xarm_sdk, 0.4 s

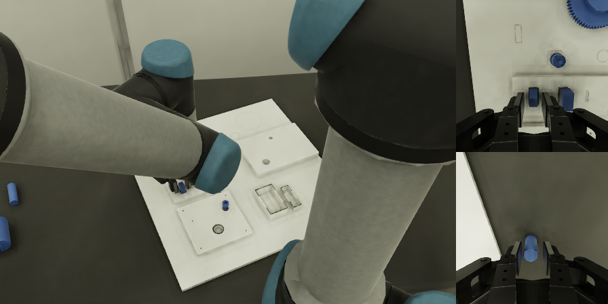R 347 -379 55, 0 0 -100, 0 -100 0, 25. L 425 13 40, 0 0 -100, 25 -97 0, 21. Camera -127 22 700, 68 -13 -72, -17 -98 1
right.set_servo_cartesian([347.4, -379.0, 55.1, 179.8, 0.1, -0.2])
right.set_gripper_position(247)
left.set_servo_cartesian([425.2, 13.0, 39.9, -179.9, 0.2, 14.7])
left.set_gripper_position(206)

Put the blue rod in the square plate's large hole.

right.set_servo_cartesian([346.2, -377.2, 54.0, 180.2, 0.2, -0.2])
right.set_gripper_position(24)
